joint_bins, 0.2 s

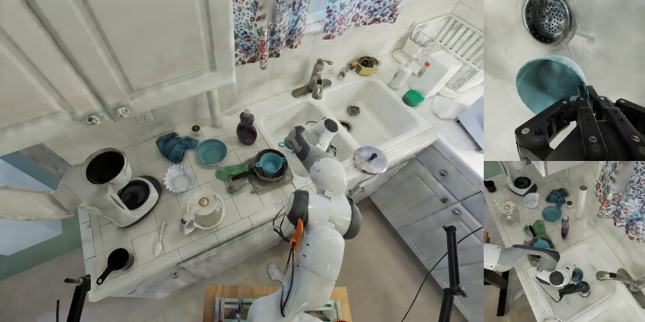R joints -20 58 10 -70 14 136 -127, 789 -129 96, 24 25 -94, -94 -19 -29, 4. Camera 67 134 1205, 51 2 -86, 2 -100 -1

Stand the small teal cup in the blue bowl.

128 119 128 122 129 126 131 0
